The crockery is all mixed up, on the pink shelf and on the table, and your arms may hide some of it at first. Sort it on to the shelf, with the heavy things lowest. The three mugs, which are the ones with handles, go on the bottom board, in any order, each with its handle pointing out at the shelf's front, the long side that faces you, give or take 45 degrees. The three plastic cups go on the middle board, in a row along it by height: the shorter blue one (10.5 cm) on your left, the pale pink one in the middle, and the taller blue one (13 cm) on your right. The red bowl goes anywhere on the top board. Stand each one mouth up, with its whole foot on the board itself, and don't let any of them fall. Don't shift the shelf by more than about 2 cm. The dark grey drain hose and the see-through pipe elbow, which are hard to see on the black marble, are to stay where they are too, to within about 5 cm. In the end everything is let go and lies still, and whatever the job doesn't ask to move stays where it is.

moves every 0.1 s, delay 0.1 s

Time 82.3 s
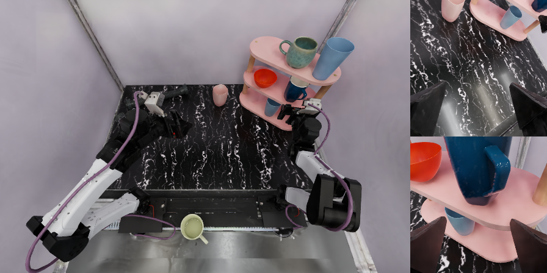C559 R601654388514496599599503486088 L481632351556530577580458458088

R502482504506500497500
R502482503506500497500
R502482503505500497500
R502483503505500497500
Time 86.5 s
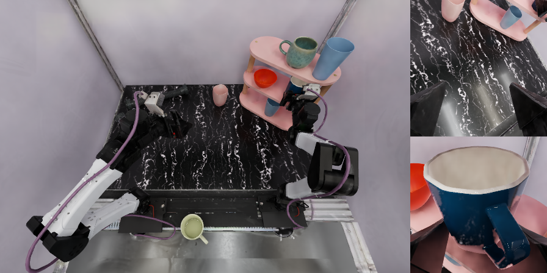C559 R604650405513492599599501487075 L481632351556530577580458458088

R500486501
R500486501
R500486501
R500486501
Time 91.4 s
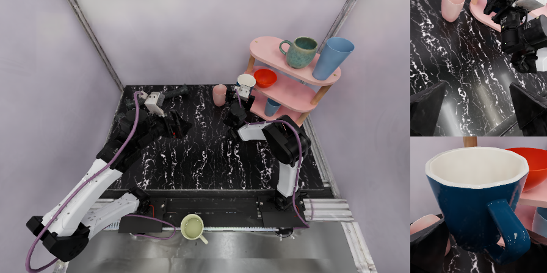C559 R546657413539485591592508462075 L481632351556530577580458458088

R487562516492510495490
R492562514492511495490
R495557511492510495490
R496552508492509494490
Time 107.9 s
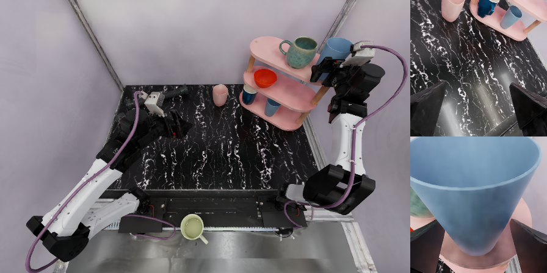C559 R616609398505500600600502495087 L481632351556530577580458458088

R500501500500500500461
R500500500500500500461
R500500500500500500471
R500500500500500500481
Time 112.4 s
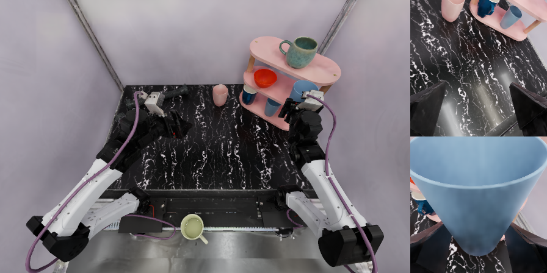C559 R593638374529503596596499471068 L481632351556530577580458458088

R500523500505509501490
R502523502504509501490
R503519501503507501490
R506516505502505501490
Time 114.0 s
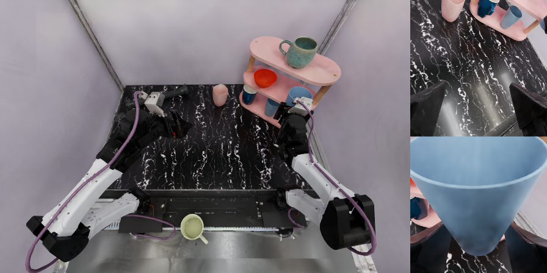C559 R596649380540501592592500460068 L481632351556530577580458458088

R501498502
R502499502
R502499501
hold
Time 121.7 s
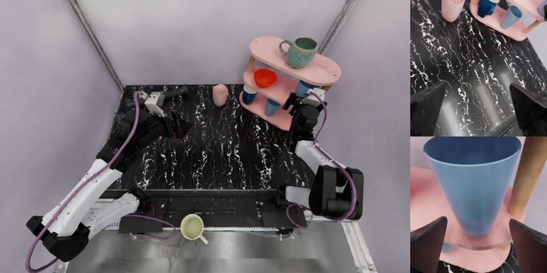C559 R609647391538496592593502462085 L481632351556530577580458458088

R483490477496503501500
R483491480494504501500
R475484489493503501494
R473468496496504501494
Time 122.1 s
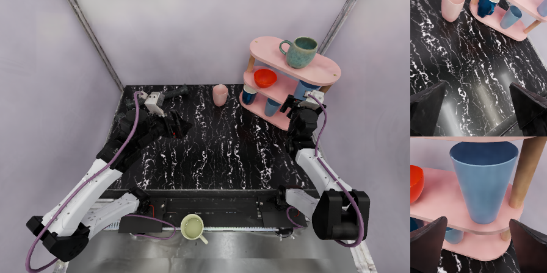C559 R602643384538497593593502462085 L481632351556530577580458458088

R470452510499505501483
R467450520498506501487
R466455528496507501477
R466458532495507500486
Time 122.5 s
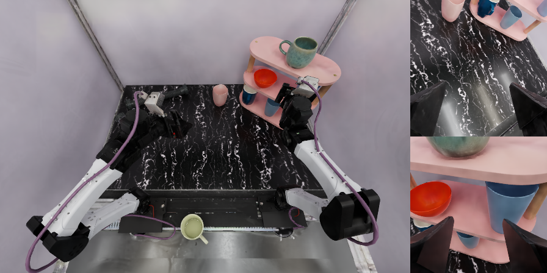C559 R590628389537496593593504463066 L481632351556530577580458458088

R468457532496507500477
R469455531496507500486
R472458527496507500481
R475462523496506500490
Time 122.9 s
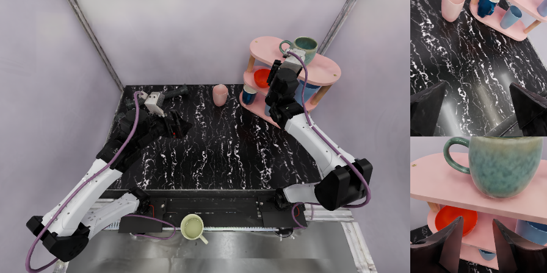C559 R578614402541497591591504460040 L481632351556530577580458458088

R483471515496506499491
R490478510495505499500
R499487509495504499500
R504492509496503499500
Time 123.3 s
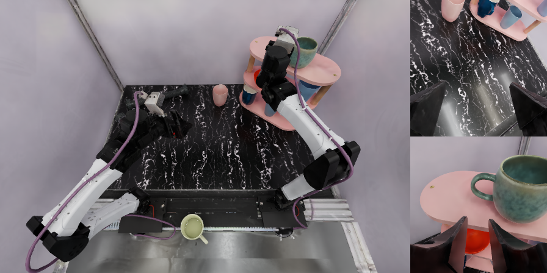C559 R572603410544497590590504456030 L481632351556530577580458458088

R506498508496502499500
R506501508497501499500
R508500507497501499500
R507498507
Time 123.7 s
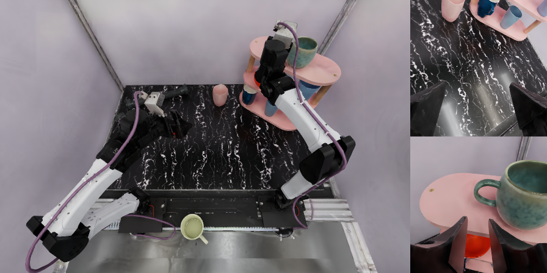C559 R573603413546499589589502454030 L481632351556530577580458458088

R506496506
R504496506
R504497507
R503496505
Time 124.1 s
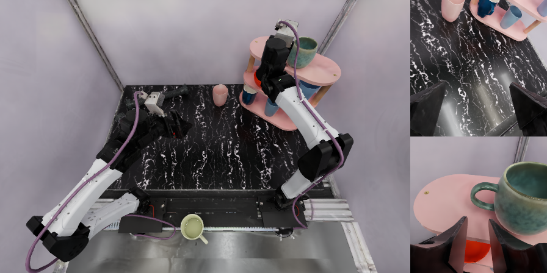C559 R575604415547499588588502453030 L481632351556530577580458458088

R502496503
R501495500
R500494499
R500494499
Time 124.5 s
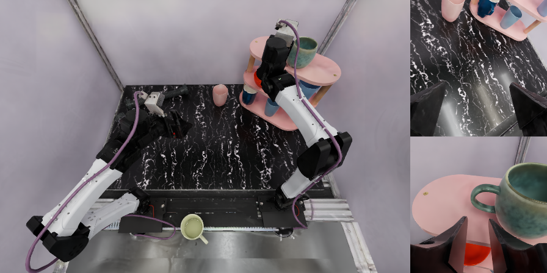C559 R575605417547499588588501453030 L481632351556530577580458458088

R500494499
R501495499
hold
hold
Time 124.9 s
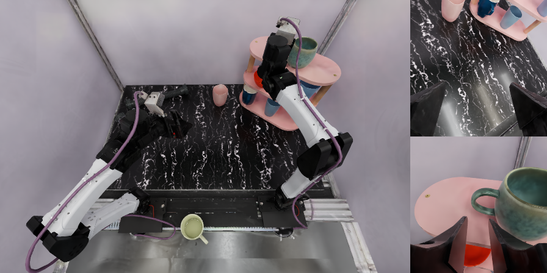C559 R575603416546499589589502454030 L481632351556530577580458458088

R500502500
hold
hold
hold
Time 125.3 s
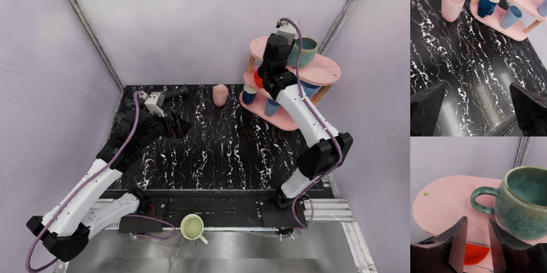C559 R576603416546500589589501454030 L481632351556530577580458458088

hold
R502500504
R504500509
R506501513
R507502515
R505502514
R504501512
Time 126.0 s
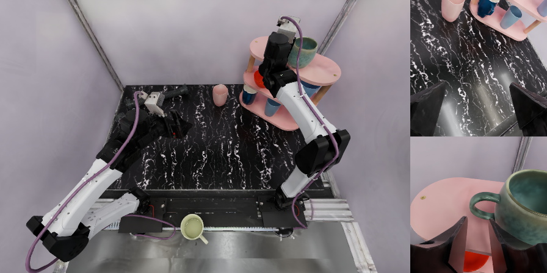C559 R578604420547501588588500453030 L481632351556530577580458458088

R503499510
R503498509
R504498509
R504498509
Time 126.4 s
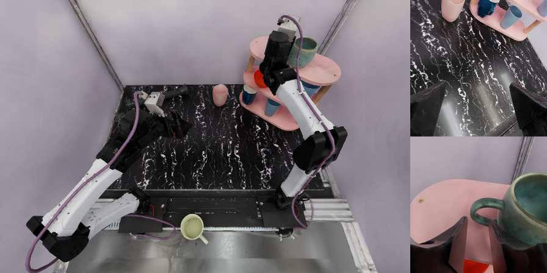C559 R579605423546501589589500454030 L481632351556530577580458458088

R503499507
R501499504
R500499502
R500498501502501501491
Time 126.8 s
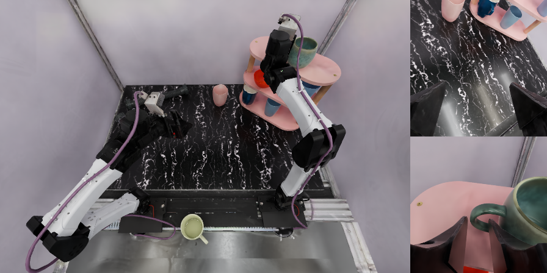C559 R580605425546501589589500454030 L481632351556530577580458458088

R500498501502501501491
R500498500502501500494
R499497500
R499497500
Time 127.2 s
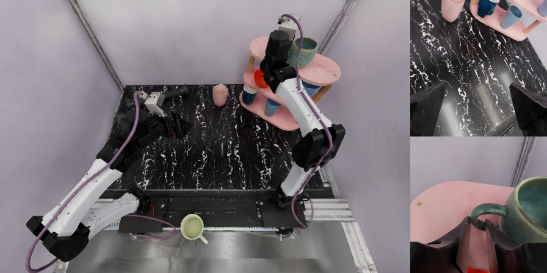C559 R580605425546501589589500454021 L481632351556530577580458458088

hold
R499500500500500500479
R499501500500500500479
R500501499499500500487
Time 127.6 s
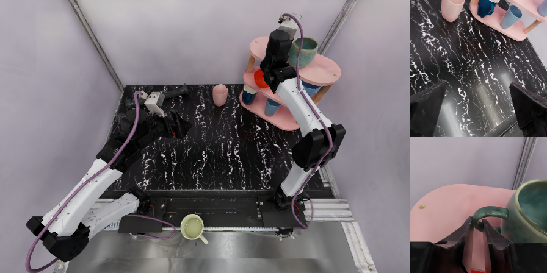C559 R580604426546499589589502454012 L481632351556530577580458458088

R500502500499500500490
R500502500499500500490
R500502500499500500490
R500502500
R500502500
R500502500
R500502500
R500502500
R500502500
R500502500
R500502500
hold
R500502500
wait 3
R492501502500496500490
R484500504500493500490
R480500503500487500490
R477500501500482500490
R475500497500476500490
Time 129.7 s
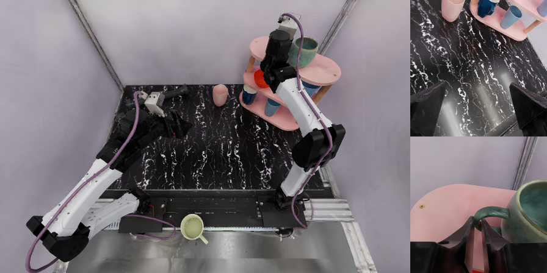C559 R579604426544499590590501456011 L481632351556530577580458458088

R476500492500473500490
R479500489500472500490
R481499488500473500490
R484500488500473500490
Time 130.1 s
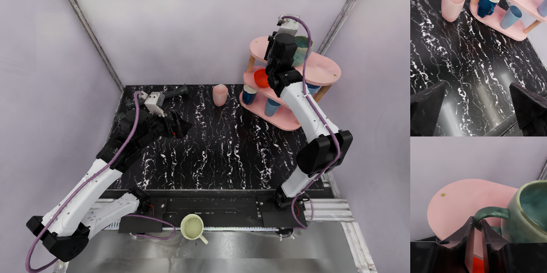C559 R573604424524500597597500476011 L481632351556530577580458458088

R484500487500472500490
R485500485501472500490
R485501484501472500490
R486501482501472500490
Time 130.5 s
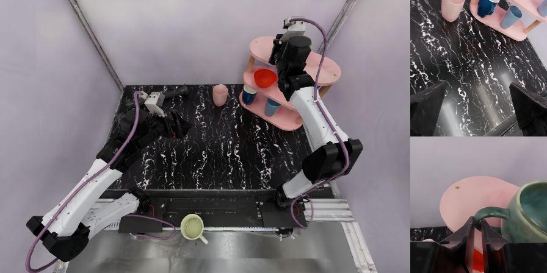C559 R571604421503500600600500497011 L481632351556530577580458458088

R486501482500471500490
R488501482500471500490
R488502481500471500490
R489502479500471500490
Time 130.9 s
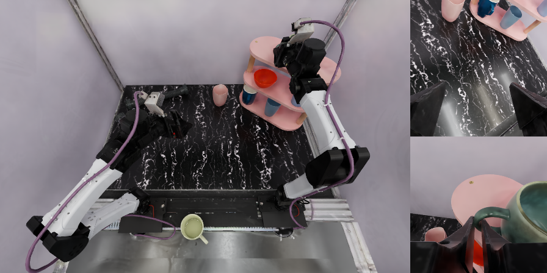C559 R571603418481500598598501519011 L481632351556530577580458458088

R489503478500471500490
R490503478500471500490
R491504477500471499491
R492504477500471499491
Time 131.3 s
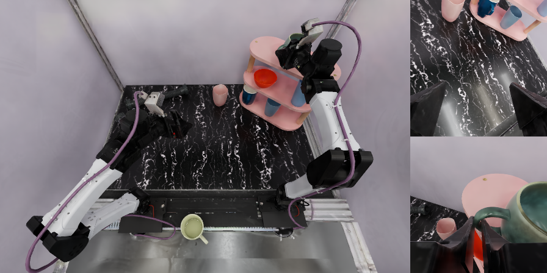C559 R572603414460500592592501540010 L481632351556530577580458458088

R493504478500471499491
R495505479500470499491
R496504481500470499491
R497504483499472500491
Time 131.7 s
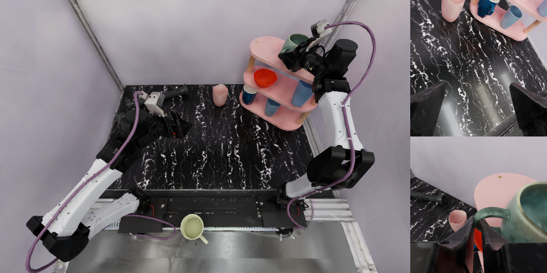C559 R573603409441499580580500559010 L481632351556530577580458458088

R497505484499474500491
R497505484499477500491
R498505485498479500491
R500505486498480500491
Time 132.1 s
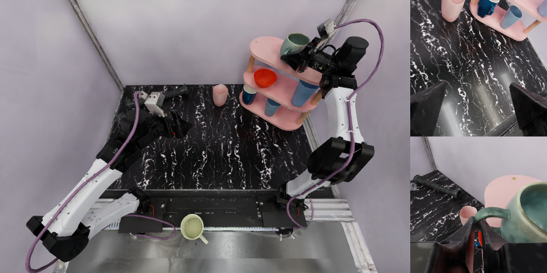C559 R574603406426499567567499574010 L481632351556530577580458458088

R501505486498481500491
R500505488498485501491
R499505490498489501491
R497504492497493501491
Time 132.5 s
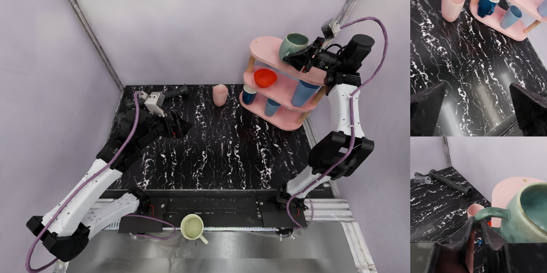C559 R575603404417499556556498583010 L481632351556530577580458458088

R497504494497495501491
R498504495497496501491
R499504496497496501491
R499504497497497501491
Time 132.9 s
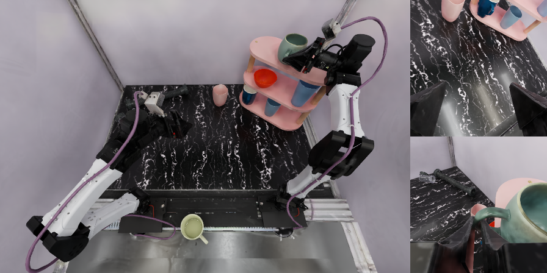C559 R574603403415499553553498585010 L481632351556530577580458458088

R500504498497498501491
R500504499
R500504499
R501504500
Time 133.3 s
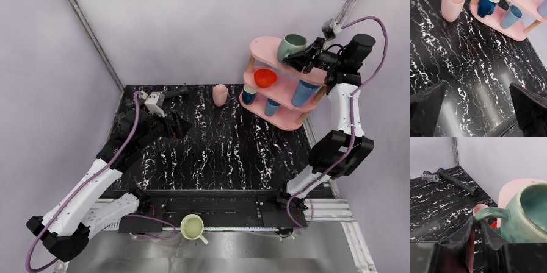C559 R574603402414499551551498586010 L481632351556530577580458458088

R501504500
R501503501
R501503501
R501503501
R501503501
R501503501
R501503501
R501502501
R501502501
R501502501
R500502501
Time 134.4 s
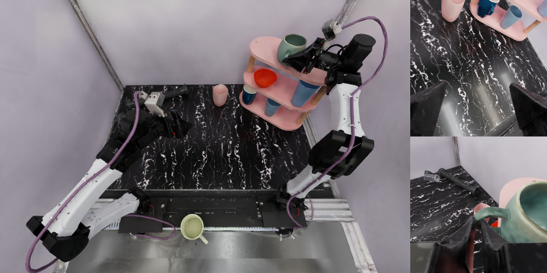C559 R574603401414499551551499586010 L481632351556530577580458458088

R500502501
hold
R501502501500501500523
R501503501500501500523
R501503501501501500521
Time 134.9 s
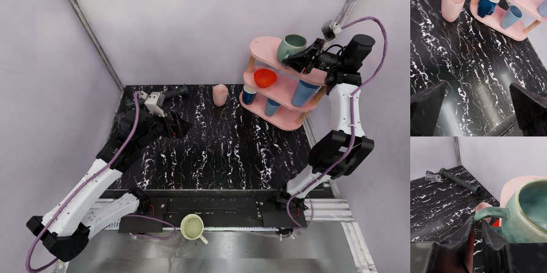C559 R574605401414500551551505586021 L481632351556530577580458458088

R500492500507500497500
R499486499510500496500
R499485499511500495500
R499485499511500495500
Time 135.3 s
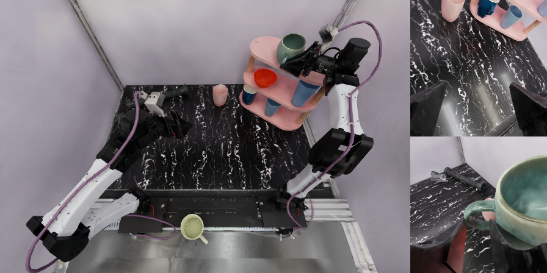C559 R574608402414501551550511586032 L481632351556530577580458458088

R499485499511500495500
R499485499511500496500
R499485499510500496500
R499487498508500497500
R499491497505500498500
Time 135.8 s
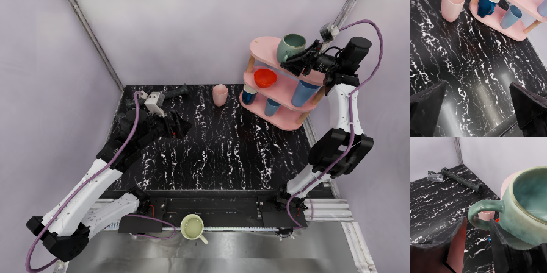C559 R575607402414500551551505586032 L481632351556530577580458458088

R498493497503500499500
R498493497
R498494497
R498495497
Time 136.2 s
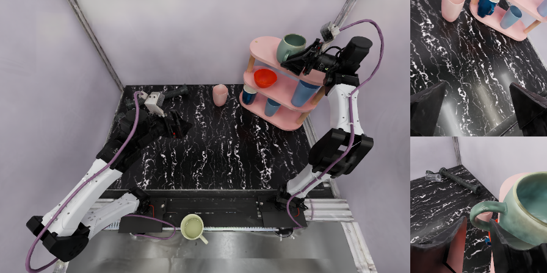C559 R575606402414499551551503586032 L481632351556530577580458458088

R499496497
R499498498
hold
hold
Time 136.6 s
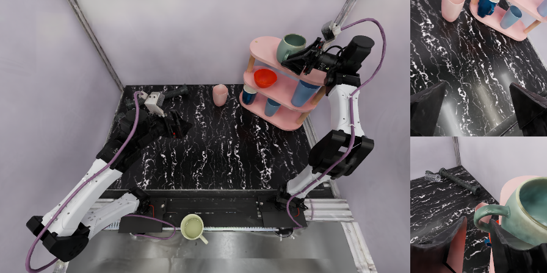C559 R574604401414499551551501586032 L481632351556530577580458458088

R500502501
R500502501
R500502501
R500502501
R500502501
R500502501
R501502501
R500502501
R506502498
R511502494
R517502490
R520502487
R515502485499501499500
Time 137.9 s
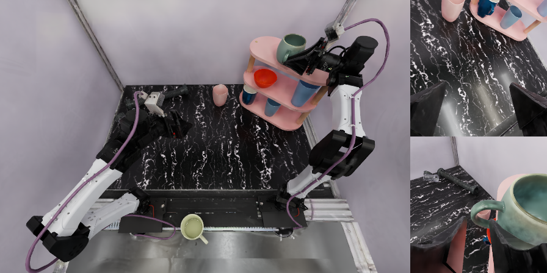C559 R578604401415499552552501585032 L481632351556530577580458458088

R508500483499501498500
R499498483499502498500
R494497484500503498500
R485494479499509496500
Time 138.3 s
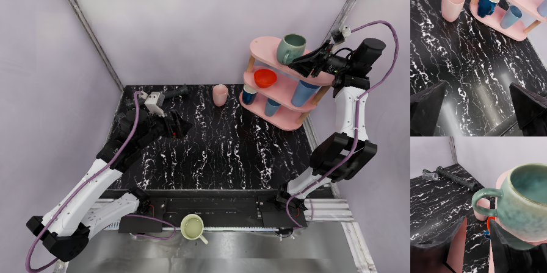C559 R580604398416500554554502584032 L481632351556530577580458458088

R477494475498516494500
R469498475496521493500
R462501477496522492500
R462512490495522491500
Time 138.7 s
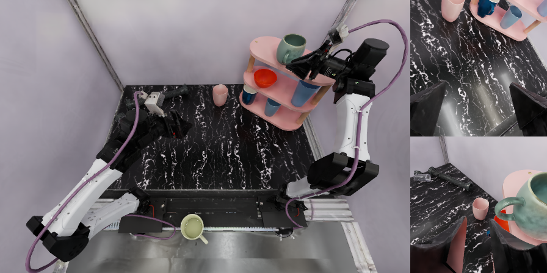C559 R573599389424503564564498577032 L481632351556530577580458458088

R467524503494522491500
R477531513493520491500
R480536520494518490500
R480534523497517489500
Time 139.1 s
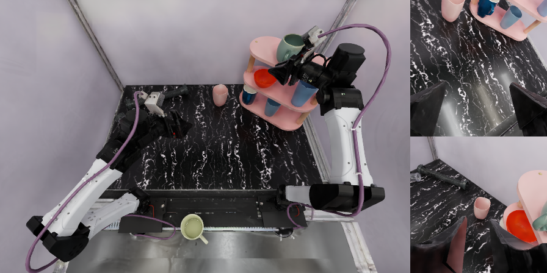C559 R558600385434510574574493567032 L481632351556530577580458458088

R477530521499514489500
R478530525501513488500
R482528530503514487500
R490523529504512489500
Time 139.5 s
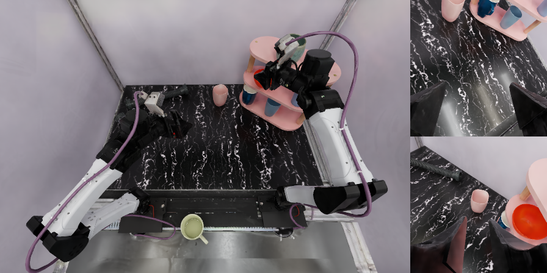C559 R548609388442519580579488560032 L481632351556530577580458458088

R494527536503513488500
R499528540504514488500
R498525539505513488500
R501528541504513488500
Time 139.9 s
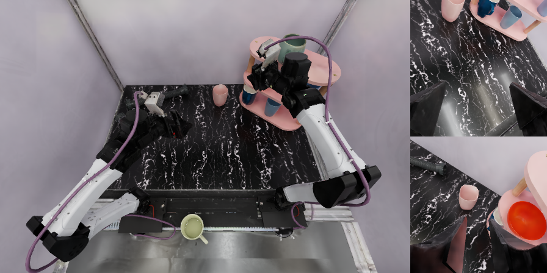C559 R545617396454524585583479551032 L481632351556530577580458458088

R507528542504514488500
R510527544504515488500
R507520534504511491500
R509519533504510491500
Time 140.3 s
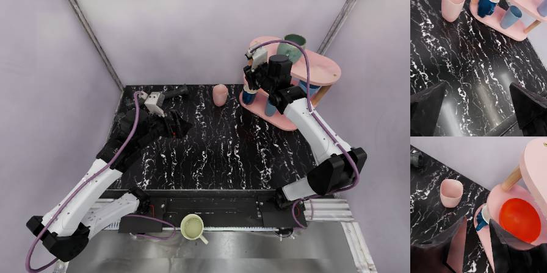C559 R547627407468529590586470541032 L481632351556530577580458458088

R511515534504510491500
R514517539504512490500
R511514533503509492500
R512510531504509493500
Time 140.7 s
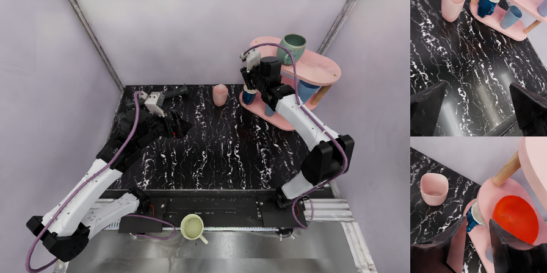C559 R550635415479533592587463533032 L481632351556530577580458458088

R513502527505508494500
R512497527507508495500
R511499526506507495500
R510501522505506496500
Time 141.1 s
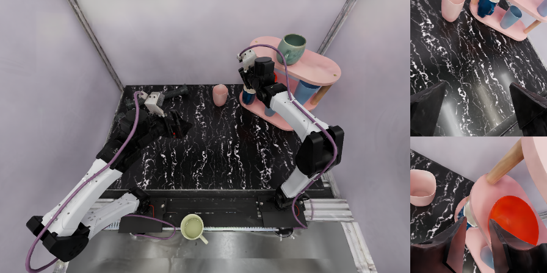C559 R552640421487534593587459527032 L481632351556530577580458458088

R510499520504505497500
R510496518504504497500
R510495517504504497500
R510497517504504497500
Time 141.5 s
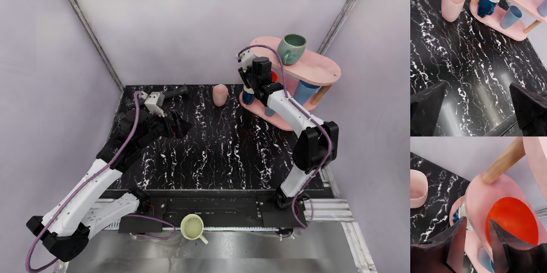C559 R554642424492535593587456524032 L481632351556530577580458458088

R509500516504504497500
R509501516503504497500
R508499514503503498500
R507496513504502499500
